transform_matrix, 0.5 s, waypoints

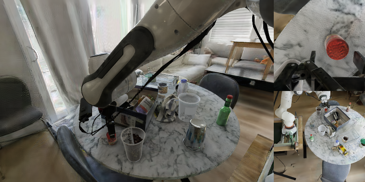R 554 330 74, -1 0 -100, 93 -36 -1, 70. Camera 117 507 506, 71 -54 -45, -61 -79 -3
matrix: 0.360 0.933 -0.013 0.554 0.933 -0.360 0.004 0.330 -0.001 -0.013 -1.000 0.074; gripper: 0.070

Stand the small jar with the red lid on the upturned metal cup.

matrix: 0.357 0.934 -0.005 0.562 0.934 -0.357 -0.002 0.331 -0.004 -0.004 -1.000 0.035
